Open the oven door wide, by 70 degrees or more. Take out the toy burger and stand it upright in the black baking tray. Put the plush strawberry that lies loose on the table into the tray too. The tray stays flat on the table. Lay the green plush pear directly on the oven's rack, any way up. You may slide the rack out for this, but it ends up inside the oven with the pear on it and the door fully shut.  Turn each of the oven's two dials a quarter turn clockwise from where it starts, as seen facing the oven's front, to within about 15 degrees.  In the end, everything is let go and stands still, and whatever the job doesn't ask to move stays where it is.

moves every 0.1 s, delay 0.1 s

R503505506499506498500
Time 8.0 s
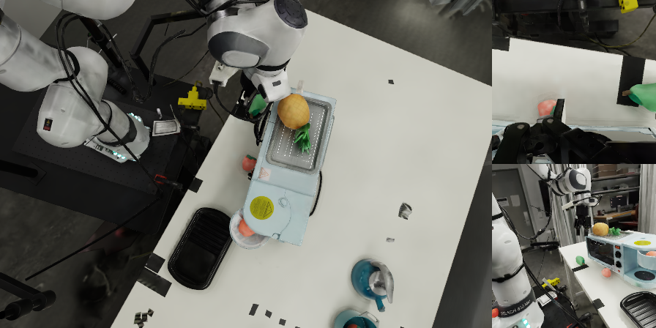C577 R496681333473596497529511595088e403570327

R506510511498511496500
R511518521496520492500
R513525529495527489500
R514530535495532488500
R514532537495534487500
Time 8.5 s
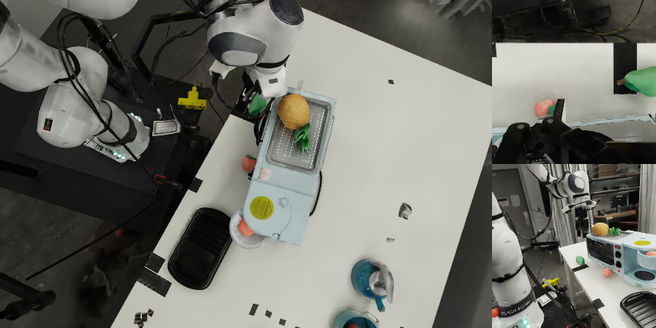C577 R499685338479598497547512588088e404571328

R515532537495535487500
R515532536494536487500
R515533532493536487500
R515535529491535488500
R514539525490535489500
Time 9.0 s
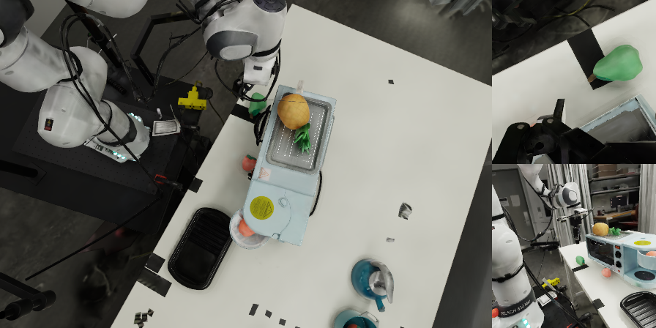C577 R505696351494600495581508558088e408572329

R513542524489535490500
R513544522489535491500
R514544523490535492500
R515538521492530493500
R516532520493526494500
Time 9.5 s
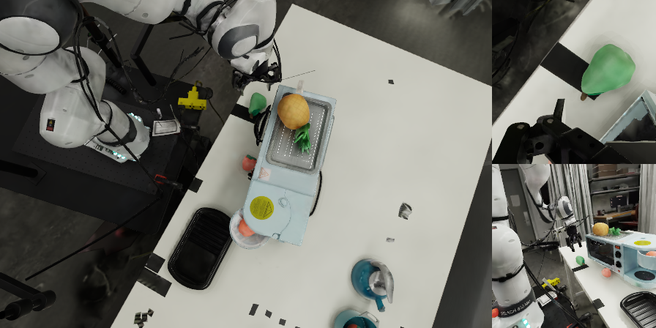C577 R507711358500598481598504519088e420575329

R514521513496517497500
R512511506497511498500
R509503500498506499500
R507499497497503499500
R504497497497502500500
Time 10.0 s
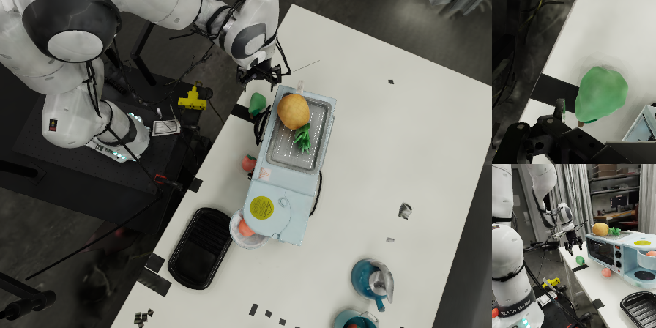C577 R510718363500598478600500501088e430579330

R503498497
R503498499
R502500499
hold
hold
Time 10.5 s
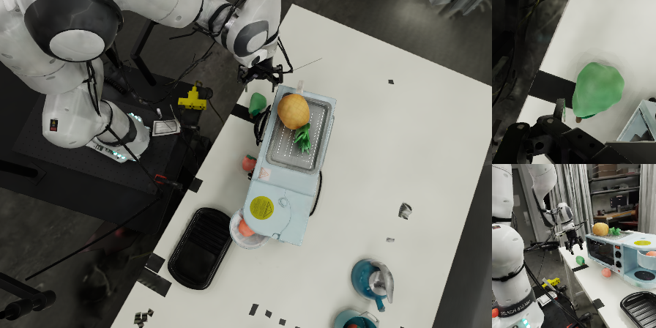C577 R511717362500597476600500499088e431579330

hold
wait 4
R499507497
R499514494
R498525491501501500500
R498534490
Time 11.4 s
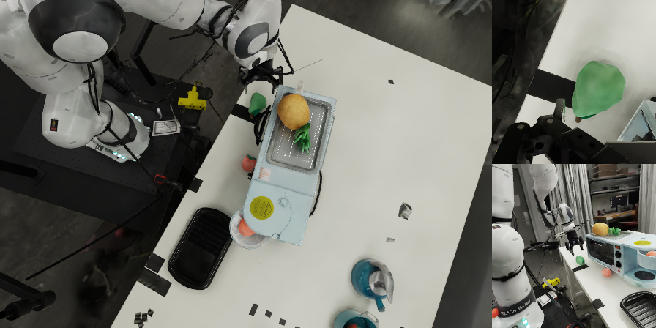C577 R511719361499597475600501499088e432580330

R498537492
R498536494502501499500
R498528498503501499500
R498520501503501498500
R500511503503500498500
